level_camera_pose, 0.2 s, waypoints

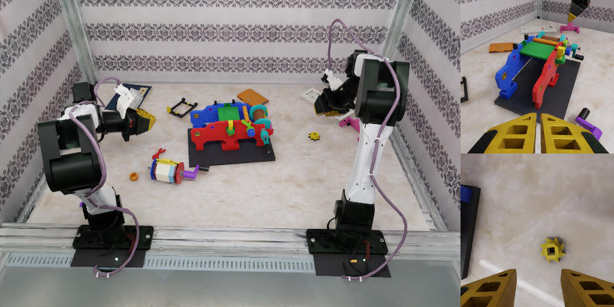R 301 712 944, -39 87 30, 91 31 29, 33. L -221 632 806, 83 30 47, 49 0 -87, 0. Camera 820, 0 69 73, 100 0 0
R575678486461587530591531529033 L445658451583530547549500413000

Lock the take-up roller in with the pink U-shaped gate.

R585675486471588538591513539032
